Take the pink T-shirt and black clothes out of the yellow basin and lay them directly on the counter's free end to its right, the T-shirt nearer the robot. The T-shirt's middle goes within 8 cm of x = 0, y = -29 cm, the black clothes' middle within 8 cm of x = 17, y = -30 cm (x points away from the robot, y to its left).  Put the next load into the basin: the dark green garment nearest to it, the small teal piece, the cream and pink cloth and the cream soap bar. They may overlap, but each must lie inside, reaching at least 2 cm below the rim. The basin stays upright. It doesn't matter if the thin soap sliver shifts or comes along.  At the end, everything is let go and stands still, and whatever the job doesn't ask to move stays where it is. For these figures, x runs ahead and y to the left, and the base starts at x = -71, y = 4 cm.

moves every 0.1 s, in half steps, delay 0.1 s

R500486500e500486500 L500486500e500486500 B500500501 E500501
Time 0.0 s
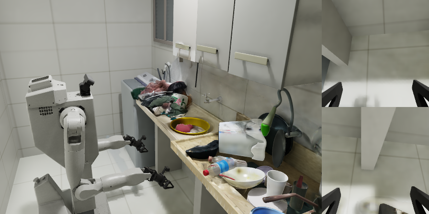C520 R517786620576562522539485409090e374753569 L465786749570561536537512408089e327753685 E500533

R501466503e499472502 L498474506e500472500
R501452503e499460502 L498462506e500460500
R502450501e499456502 L497456503e500456500
R502450501e499454502 L497456503e500454500
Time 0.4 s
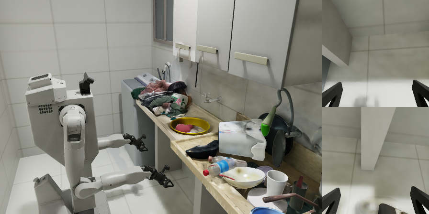C520 R517782620575562522539485409090e374749569 L465781749570561536537512408089e327749685 E500533

R501450503e499454502 L499456504e500454500
R501450503e499454502 L499456502e500454500
R501448503e499454502 L499456502e500454500
R501448503e499454502 L497456503e500454500
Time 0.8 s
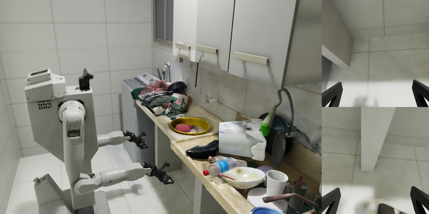C520 R517775620575562522539485409090e374742569 L465774749570561536537512408089e327742685 E500533

R502450501e500454500 L497456503e499454502
R502452501e500456500 L497458503e499456502
R502452501e500456500 L498456506e500456500
R499452502e499454502 L498456506e500454500
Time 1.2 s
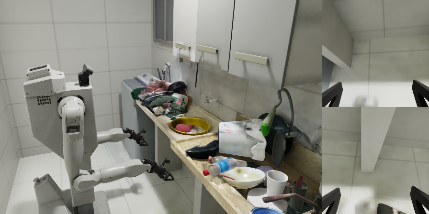C520 R517768620575562522539485409090e374735569 L465767749570561536537512408089e327735685 E500533

R499452502e499454502 L499456504e500454500
R500452500e500454500 L499456502e500454500
R500452500e500454500 L497456503e500454500
R502452501e500454500 L497456503e499454502
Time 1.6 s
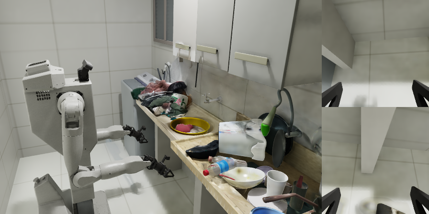C520 R517761620575562522539485409090e374728569 L465760749570561536537512408089e327728685 E500533

R502454501e500454500 L497458503e500454500
R500454500e500456500 L498456506e502456501
R500454500e499456502 L498456506e501456503
R500454500e500454500 L499456502e500454500
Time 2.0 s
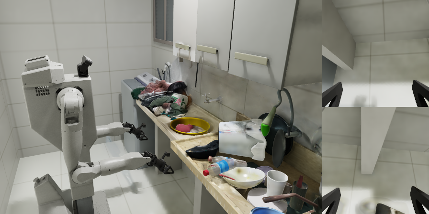C520 R517754620575562522539485409090e374721569 L465753749570561536537512408089e327721685 E500533

R500454500e500454500 L499456504e500454500
R500454500e500454500 L499456504e500454500
R500454500e500454500 L497456503e500454500
R502452501e500454500 L497456503e500454500
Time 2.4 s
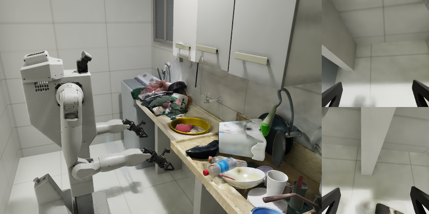C520 R517747620575562522539485409090e374714569 L465746749570561536537512408089e327714685 E500533

R500454500e500454500 L499456504e500454500
R500454500e500456500 L499456502e500456500
R500454500e500456500 L499456502e500456500
R500454500e500454500 L497456501e500454500
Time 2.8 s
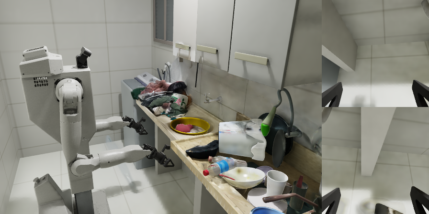C520 R517740620575562522539485409090e374707569 L465739749570561536537512408089e327707685 E500533

R500452500e500454500 L499456502e500454500
R502452501e500454500 L499456502e500454500
R502454501e502454501 L499456502e500454500
R500454500e500454500 L497456503e500454500
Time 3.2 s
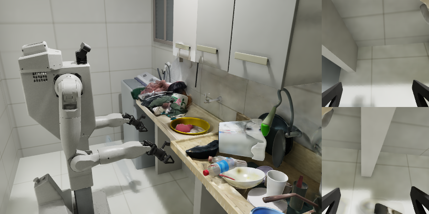C520 R517733620575562522539485409090e374700569 L465732749570561536537512408089e327700685 E500533

R500454500e499454502 L497456503e500454500
R500454500e499456502 L499456502e500456500
R500454500e500456500 L500456500e500456500
R500454500e500454500 L500456500e500454500
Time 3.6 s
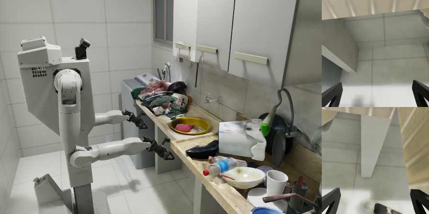C520 R517726620575562522539485409090e374693569 L465725749570561536537512408089e327693685 E500533

R500452500e500454500 L500454500e500454500
R502452501e500454500 L499454502e500454500
R500454500e500454500 L499454502e500454500
R500454500e500454500 L499456502e500454500
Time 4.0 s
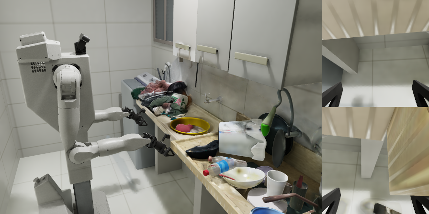C520 R517719620575562522539485409090e374686569 L465718749570561536537512408089e327686685 E500533

R500454500e500454500 L500456500e500454500
R502452501e500456500 L497456501e500456500
R504448501e500456500 L497454501e500456500
R505444504e502454501 L500456500e500454500
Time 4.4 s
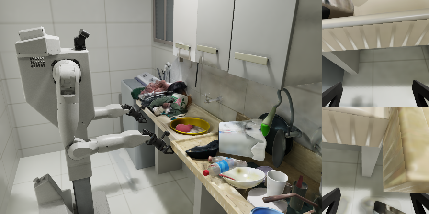C520 R515715619574564522539486409090e374679569 L465711749570561536537512408089e327679685 E500533

R507438503e502454501 L500454500e500454500
R512430503500500494500e504454501 L499454502e500454500
R515426506501500492500e506454502 L499456502e500454500
R517422507502500490500e506454502 L500456500e500454500
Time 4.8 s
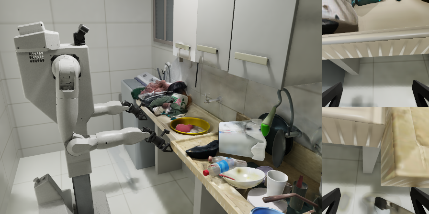C520 R514711619571567522540487409090e373672569 L465704749570561536537512408089e327672685 E500533

R520416508503500488500e507454503 L500454500e500454500
R520416508503500488500e507454503 L499454502e500454500
R520418508502500490500e507454503 L499454504e500454500
R519418506502500490500e507454503 L499456502e500454500
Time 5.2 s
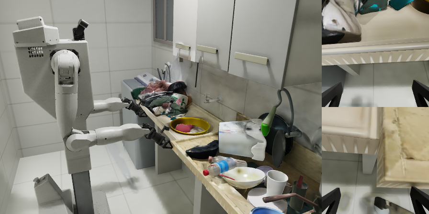C520 R514703618572566521539487409090e373665569 L465697748570561536537512408089e327665685 E500533

R519420506502500490500e507456503 L500456500e500454500
R519420507502500490500e507456505 L500456500e500454500
R519420507502500490500e507454503 L497456501e500454500
R519422507503500493500e507454503 L497454501e500454500
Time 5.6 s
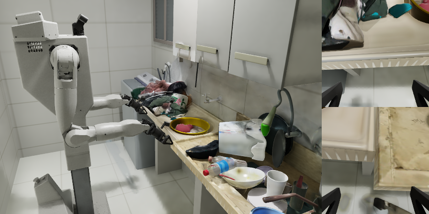C520 R516692619575562522539486409090e373659569 L465690748570561536537512408089e327659685 E500533

R506458502e504466501 L499466502e500466500
R500482500e500482500 L499482502e500482500
R498496499e498492499 L499492502e500492500
Re498494499 Le500494500
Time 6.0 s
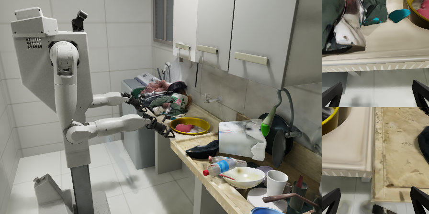C520 R518685620576561522538486409090e375655570 L465687748570561536537512408089e327655685 E500536

Re498496499 Le500496500
Re498496499 Le500496500
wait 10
R500496500
R500496500
hold
R500496500
R500496500
hold
R500496500
hold
hold
hold
R502496501
hold
hold
E500619
E500619
E500574
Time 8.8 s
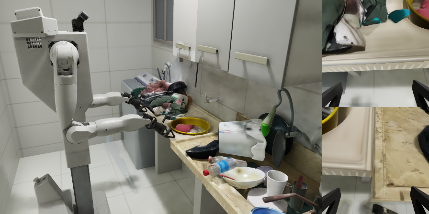C520 R518686620576561522538486409090e375655569 L465687748570561536537512408089e327655685 E500546

E500514
hold
hold
L498492495503510508500
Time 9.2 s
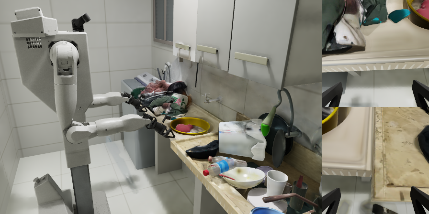C520 R518686620576561522538486409090e375655569 L465687748570561536537512408089e327654687 E500557

L497484490507520514500
L494474493513530520500
L491468501516534524500
L491462505518536524500
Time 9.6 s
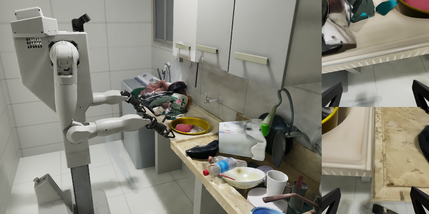C520 R518686620576561522538486409090e375655569 L463686744567569525517519403089e324652697 E500557

L495460502519538523500
L494460498518538524500e493452631
L492462499519540527500e500442636
L494458500519542527500e511456597
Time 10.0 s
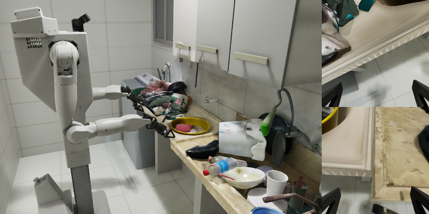C520 R518686620576561522538486409090e375655569 L462681740561577516490528404089e322647716 E500557

L492456503521542528500e523472556
L496458500520538525500
L497462486516538526500
L497462492515538523500
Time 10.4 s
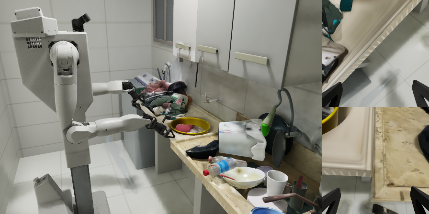C520 R518686620576561522538486409090e375655569 L460677735548587507456531416089e326640731 E500557

L499456513518534520500
L500454515520534521500
L503454510520534521500e541444564
L502456505515534521500e542456545
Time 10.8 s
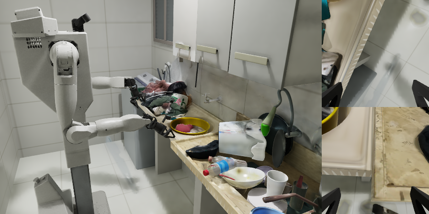C520 R518686620576561522538486409090e375655569 L457671735534594507431530434089e332629746 E500557

L504460495514532519500
L500472494510526517500
L504470510511520511500
L506478513507510505500e511492504
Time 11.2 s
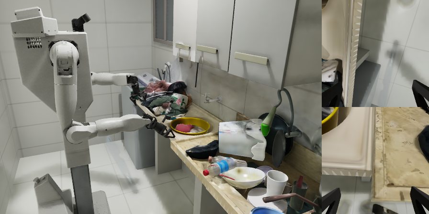C520 R518686620576561522538486409090e375655569 L457666731524597507416524451089e339624752 E500557

L504486512e502502494
hold
L494510489
L495508491
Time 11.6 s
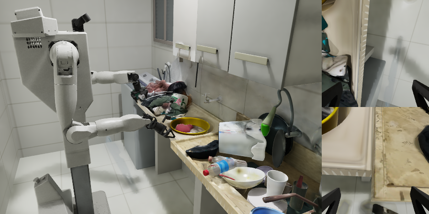C520 R518686620576561522538486409090e375655569 L459663734525596510416526452089e340623753 E500557

L497502497
hold
hold
hold
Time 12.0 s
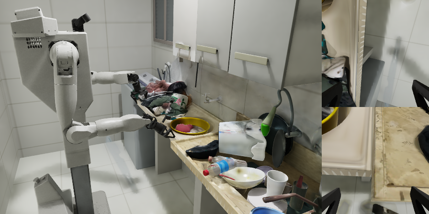C520 R518686620576561522538486409090e375655569 L458664734524597509416526452089e340623753 E500557

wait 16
R500496511501498498500e501496498
R499492540503496497500e511496500
R495486582507492498500e523496503
R493480622512486498500e536496508
R494472640514486497500e548494508
